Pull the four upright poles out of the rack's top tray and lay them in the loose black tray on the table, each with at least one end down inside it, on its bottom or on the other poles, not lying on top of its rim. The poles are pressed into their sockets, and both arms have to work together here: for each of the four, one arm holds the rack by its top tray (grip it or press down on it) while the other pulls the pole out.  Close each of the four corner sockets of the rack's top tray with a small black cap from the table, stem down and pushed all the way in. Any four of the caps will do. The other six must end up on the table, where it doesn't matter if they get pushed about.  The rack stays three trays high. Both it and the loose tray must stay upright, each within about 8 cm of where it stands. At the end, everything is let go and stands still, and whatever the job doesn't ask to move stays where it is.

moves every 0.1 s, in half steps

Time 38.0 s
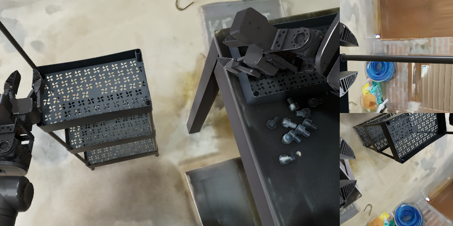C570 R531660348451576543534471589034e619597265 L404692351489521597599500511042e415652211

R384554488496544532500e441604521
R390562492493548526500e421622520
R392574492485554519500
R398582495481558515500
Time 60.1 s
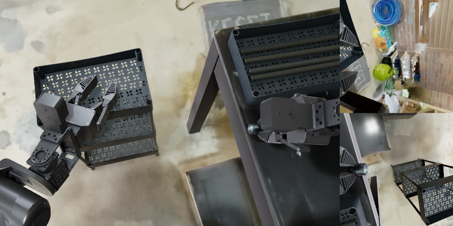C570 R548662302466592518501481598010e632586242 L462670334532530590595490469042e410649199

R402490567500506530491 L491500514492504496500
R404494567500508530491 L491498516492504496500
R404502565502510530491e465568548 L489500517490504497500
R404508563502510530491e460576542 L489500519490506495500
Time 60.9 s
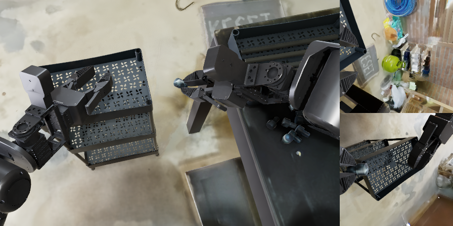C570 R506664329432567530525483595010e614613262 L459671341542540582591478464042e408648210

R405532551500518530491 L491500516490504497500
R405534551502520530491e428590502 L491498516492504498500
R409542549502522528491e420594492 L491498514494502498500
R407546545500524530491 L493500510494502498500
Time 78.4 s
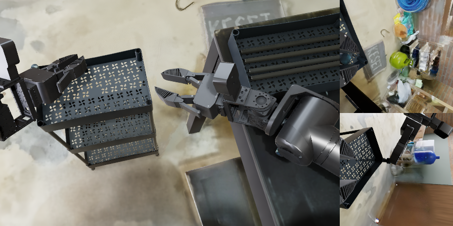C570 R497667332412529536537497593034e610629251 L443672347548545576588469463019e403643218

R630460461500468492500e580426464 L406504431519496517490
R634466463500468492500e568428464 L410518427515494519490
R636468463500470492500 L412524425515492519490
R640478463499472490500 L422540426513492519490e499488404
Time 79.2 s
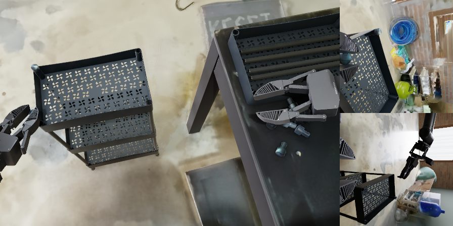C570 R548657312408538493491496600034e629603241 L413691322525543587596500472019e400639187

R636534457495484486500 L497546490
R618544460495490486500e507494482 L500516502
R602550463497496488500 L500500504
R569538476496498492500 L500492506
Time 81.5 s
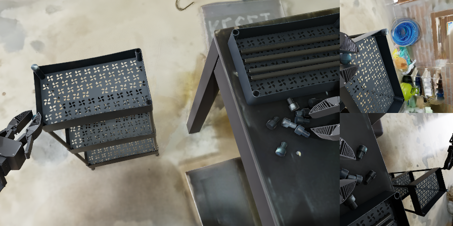C570 R577663306432573502514511598031e632570237 L413695322524543587596501473019e402641187

R513502485483542441494
R513510487485542441500
R509516484489536447500
R509520484491530451500
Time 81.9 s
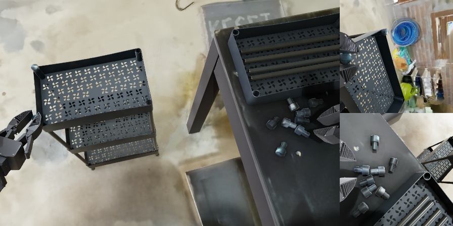C570 R582667304469595509548507587027e627553240 L413695322524543587596501473019e402641187

R505514490494518468500
R496508494497510482500e488498533
R498506498498506492500e491496520
R496502498
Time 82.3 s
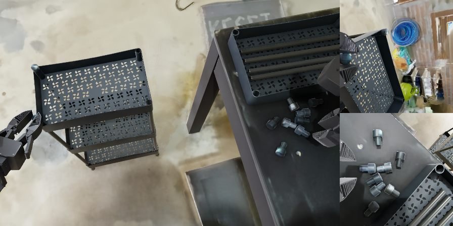C570 R582668303482598509555502583027e625553245 L413695322524543587596501473019e402641187

hold
hold
hold
R496506500502500494500 L498510500
R492510500505500486500 L498520500502498500490
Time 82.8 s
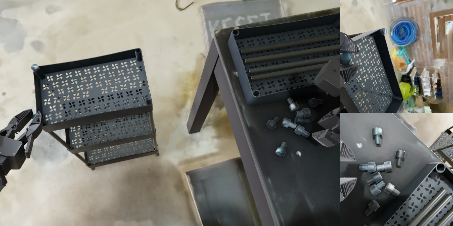C570 R583669303484598510556500583027e625553246 L413694322525542588596501472018e402641187

R486518497509500476500 L494534496
R484526499514500469500 L496540494
R484534495507498476500 L494534496
R490538497503498486500 L496538494
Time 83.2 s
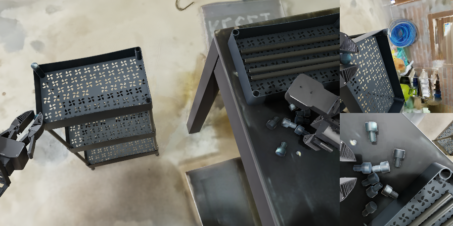C570 R580674304503598518555483582027e619553257 L413698323524540589596502473018e404643188

R498534502502500494500 L498532492
R500530502 L500522492
R502518504500500500473 L498512496
R500508502500500500473 L498512496
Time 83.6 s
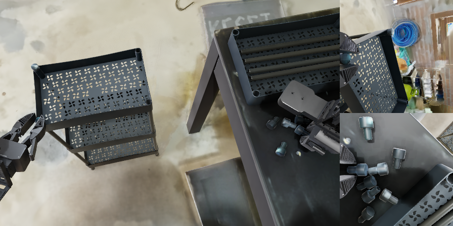C570 R580679304505598518555482582015e617555261 L412701322524541588596501474018e405643188

R498500502500500500482 L500508496
R500500502500500500491 L500506498
R500500502500500500491 L500506498
R500500500500500500491 L500506498
L500506496
L500506496
L500506496
L500506498
L500506498
L500506496
L500506496
L500506496
L500506496
R500486500 L500504496498500500517
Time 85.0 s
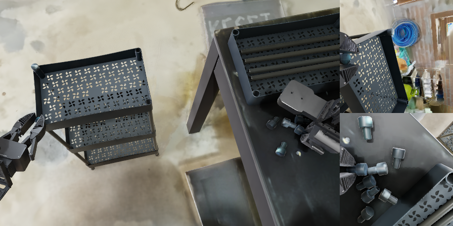C570 R580679304505598518555482582010e618555261 L412701322524541588596501474019e405643188

R498474498 L500504496498500500517
R490450499504498506491 L500502496498500500514
R482434499507498512491 L496488504502500500506
R449432513517496527491 L496484502
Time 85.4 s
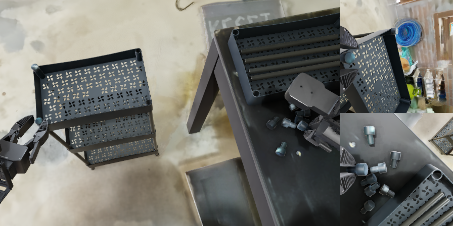C570 R578670303501598520555482582010e620552254 L413703321524543587596500474033e405643188

R423436522522494539491 L498480500
R402452527524494545491e554578431 L498470494
R392464534524494543491e540586456 L497462488
R386480534522494543491 L501460490
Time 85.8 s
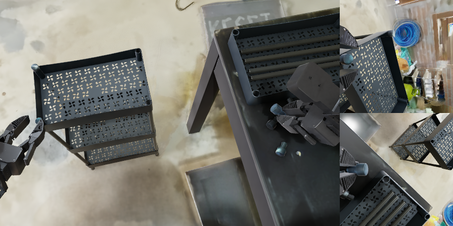C570 R557659311469587537556485582010e631569241 L411698319524543587596500474034e403641185

R388488536522494541491 L504464492502502498500
R390502534518496537491 L516462503500504494500
R390506536516496535491 L526462509498504492500
R376504541516496537491 L543454524499506490500
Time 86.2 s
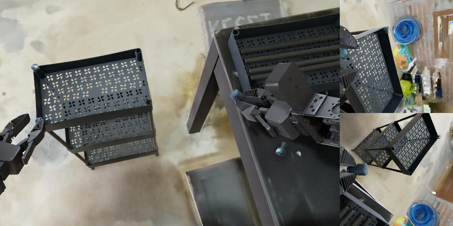C570 R535659319447571547556488582010e630603239 L415693319527543586596495472034e401639185

R386510542514498531491 L552452533497506488500
R390520538510500529491 L562448541497506488500
R392524540511500527491 L568448544497506488500
R394530540509500523491 L572448548499506486500
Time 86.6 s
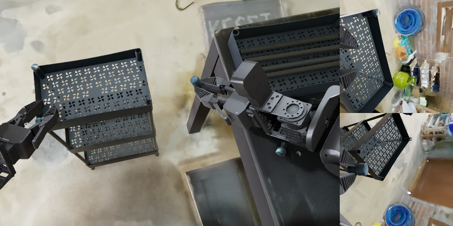C570 R514663328435554554558491581010e617626242 L426686326533544583594485470034e401641191

R396534540507500522491e415590515 L573450550499506486500
R398536543505500520491e409582513 L574454548497508488500
R400542541505502518491 L573454550497508488500
R400542543505504516491 L571454550497506488500
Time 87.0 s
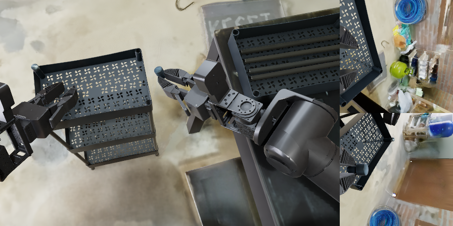C570 R493669337429541557560494579010e599641246 L440679335541544580591475467034e403645203

R400548543503502514491 L572458548495506490500
R401548545503502512491 L564464543494506494500
R405550545501504510491 L556470541494506494500
R414550539502504508491 L544480532494506496500
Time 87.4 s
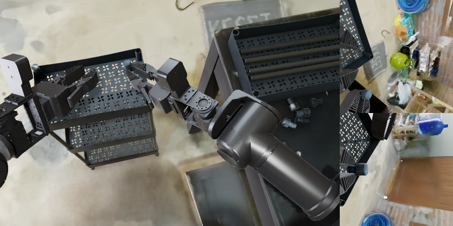C570 R473677346427532560563497578010e580648251 L452673343547546576588469464034e407647215

R422544538502502508491 L535486526494504500500
R442536527500502506491 L523490517494504502500
R461526520 L517492511
R483516509 L506496506e511504511
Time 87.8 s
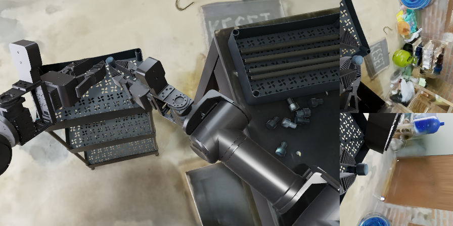C570 R463683351427530561564499577010e568649254 L457671346548548573588469463034e409647221

R494506504
hold
hold
R496500498
R496500498
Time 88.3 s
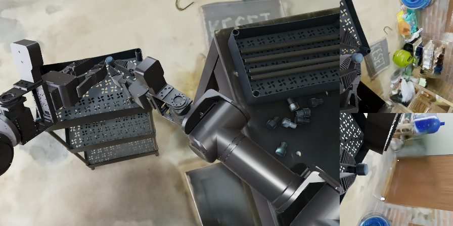C570 R463684352427530561564499577010e567649254 L457671346548548573588468463034e410648221

hold
hold
hold
L507504510
L513510523502500502500
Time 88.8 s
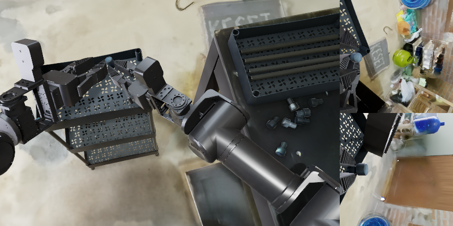C570 R463684352427530561564499577010e567649254 L457672347548548573588469463034e411648222

L518518531
L520522535
L518520531
L513516525
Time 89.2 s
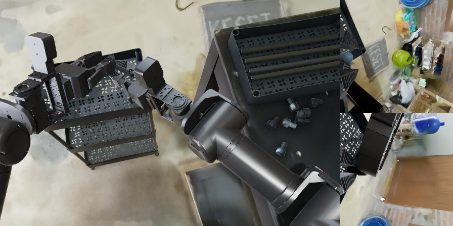C570 R463684352427530561564499577010e567649254 L461675353548548574588470463034e414648227

L507510514500498500466
L504506506500498500466
L500506502500500500476
L502504500500500500483
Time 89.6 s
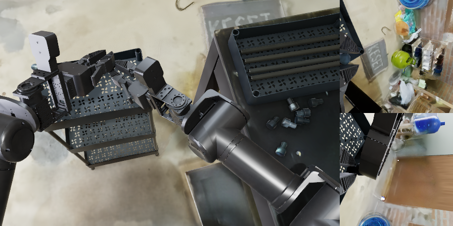C570 R463684352427530561564499577010e567649254 L462676354547548574588470464019e415648228

L502502500500500500483
L502502500500500500483
hold
R500498498500500502525
R500498498500500502525
R502498498500500500521
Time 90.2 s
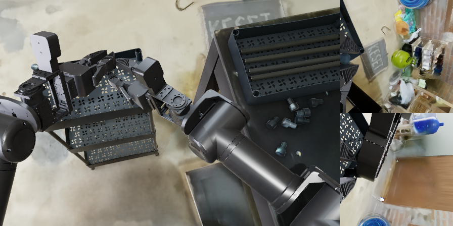C570 R462683351426529561564500577026e567649254 L462676354547548574588470463019e415648228

R506502500500502500508
R514498493e526494505
R525496485e538494502
R544486472 L496492502
